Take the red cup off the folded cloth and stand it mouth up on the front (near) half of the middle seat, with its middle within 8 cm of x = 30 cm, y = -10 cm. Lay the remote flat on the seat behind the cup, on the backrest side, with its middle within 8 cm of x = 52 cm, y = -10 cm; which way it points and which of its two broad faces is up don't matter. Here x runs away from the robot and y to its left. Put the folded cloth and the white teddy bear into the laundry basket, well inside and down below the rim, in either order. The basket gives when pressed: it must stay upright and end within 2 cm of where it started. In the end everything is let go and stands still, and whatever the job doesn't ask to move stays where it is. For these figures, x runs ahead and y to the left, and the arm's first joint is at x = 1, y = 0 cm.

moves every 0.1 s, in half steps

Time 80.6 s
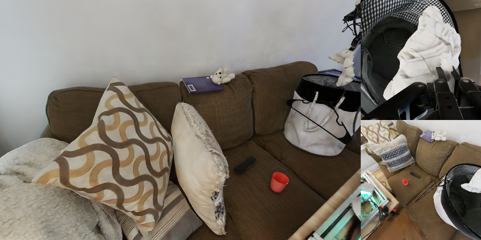C534 R736558516513593534579469554009e675500385

R530566490487500504491
R523572488485498507491
R520582485484498507491
R519564487485498507491
R519568487485498507491
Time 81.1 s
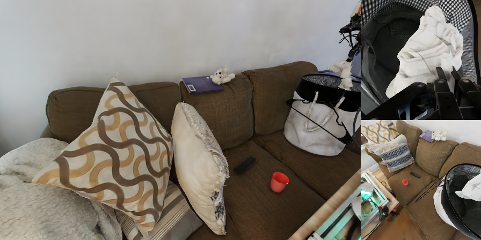C534 R739572514511596527580475555009e677505389

R517572486485498507491
R518584486484498507491
R515566489487498506491
R517570488486496509491
R517574486486496509491
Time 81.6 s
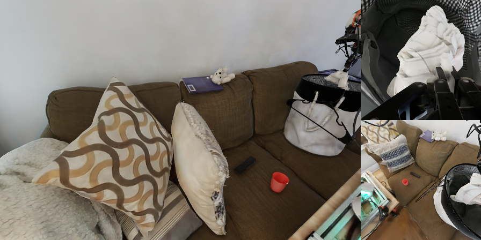C534 R740586512509598520580481557009e679510393

R518582484484498509491
R515566489488498508491
R515570489488498508491
R515574487488498508491
R516582484486498509491
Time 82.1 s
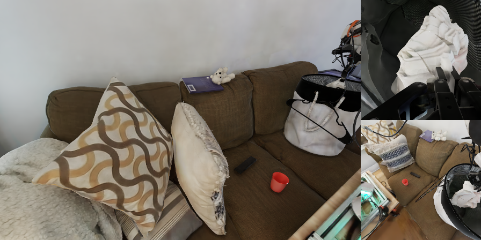C534 R742599510507599514580486558009e681516396

R515566487489498510491
R515568487489498510491
R515572487489498510491
R515582482489498510491
R515566487490498508491
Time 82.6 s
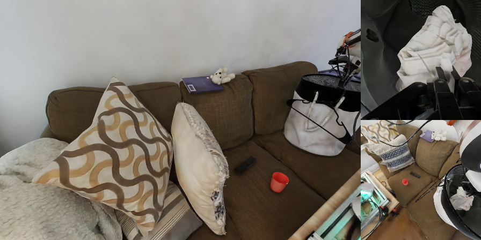C534 R743615507504600507581492558009e683524400

R514570485490498508491
R514574485490498509491
R513584483489498510491
R514566485490498509491
R515570487490498509491
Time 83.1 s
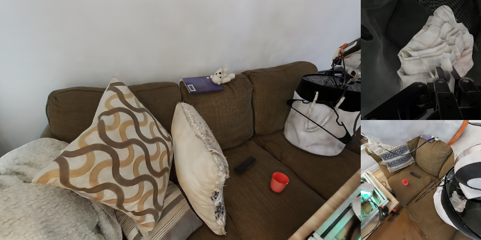C534 R744628505503600502581496559009e686532402

R514574485490498509491
R514578485489498510491
R514566485490498509491
R515560487492498509491
R513550489492498509491
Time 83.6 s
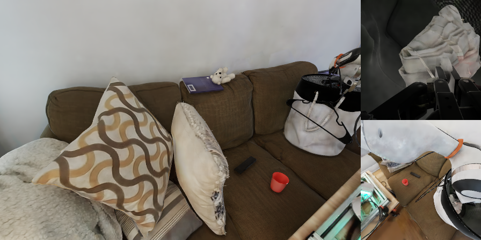C534 R746643503501600497581501559009e689543404

R511542490494498508491
R511536490494500508491
R511530490494500508491
R511524490494500508491
R511520490496500508491
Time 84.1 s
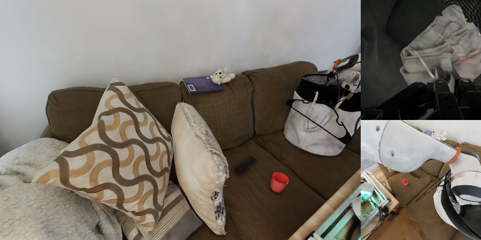C534 R746649502499600494580504560009e691550404

R511518490496502508491
R509518489496502508491
R509518489496502508491
R509514489496502508491
R509508489498502507491
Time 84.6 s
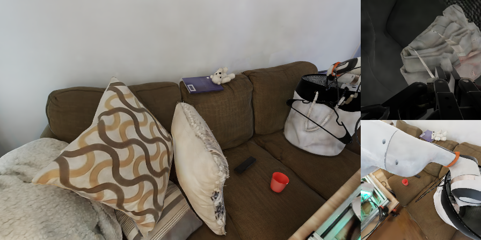C534 R746653502499600493580505560009e692555404

R509502489497502505491
R507498489497502505491
R508496491497502505491
R508496491497502505491
R508498491
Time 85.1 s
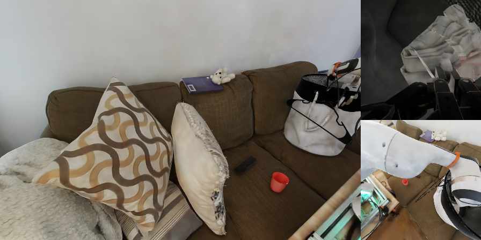C534 R746653501497600493580506560009e693557404

R508500493
R504502494
hold
hold
hold
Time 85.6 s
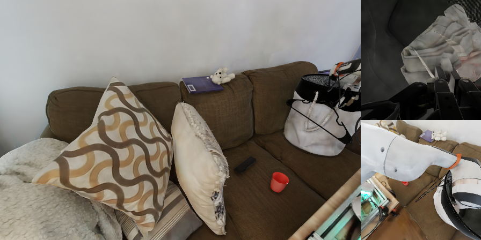C534 R747654500495600493580508559009e695558403

hold
hold
hold
hold
R500498500500502500539
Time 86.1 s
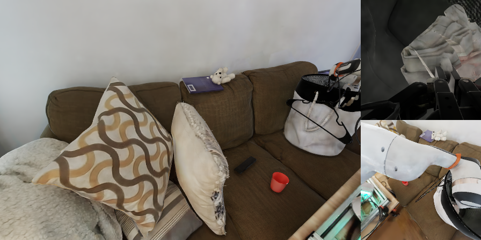C534 R747654500496600492580508560010e695558403

R500498500500502500539
R500498500500502500537
R500498500500502500528
R500498500500500500519
R500498500500500500510
